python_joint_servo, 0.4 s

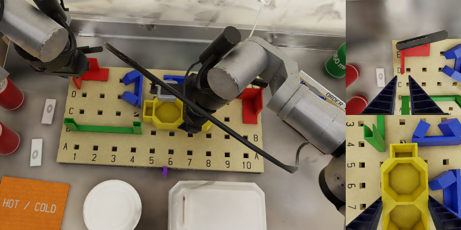R joints -76 -37 61 -73 -87 71 -132, 443 -19 68, 0 40 -92, 100 0 0, 77. L joints -69 54 -46 -74 69 87 57, 505 255 117, 21 0 -98, 1 -100 0, 24. Camera 149 13 857, 34 -2 -94, 5 -100 3
right.servo_j([-1.319, -0.648, 1.067, -1.277, -1.519, 1.235, -2.300])
right.gripper.move(0.077)
left.servo_j([-1.207, 0.943, -0.810, -1.289, 1.211, 1.520, 0.993])
left.gripper.move(0.024)

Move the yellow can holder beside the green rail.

right.servo_j([-1.350, -0.658, 1.055, -1.287, -1.538, 1.265, -2.285])
right.gripper.move(0.036)
